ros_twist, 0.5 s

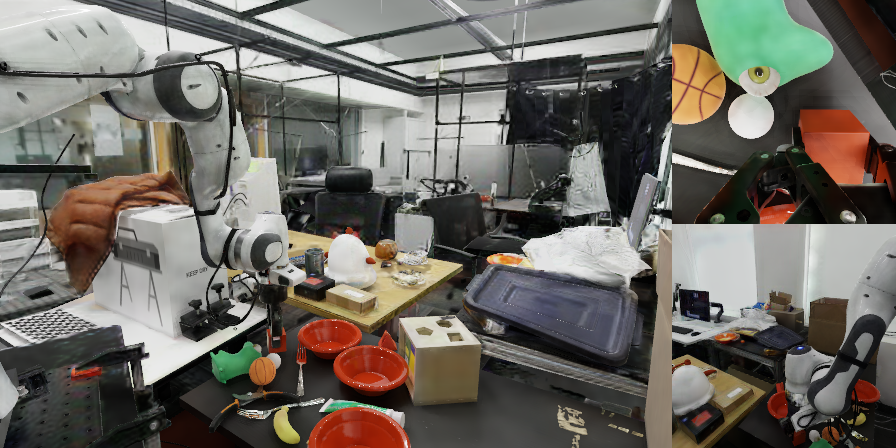R 544 277 46, -3 -1 -100, 32 95 -2, 46. Camera 168 -561 545, 56 81 -20, 82 -57 -1

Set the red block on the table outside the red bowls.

twist: {linear: {x: -0.005, y: -0.002, z: -0.009}, angular: {x: 0.00, y: 0.00, z: 0.01}}
gripper: {position: 0.006}
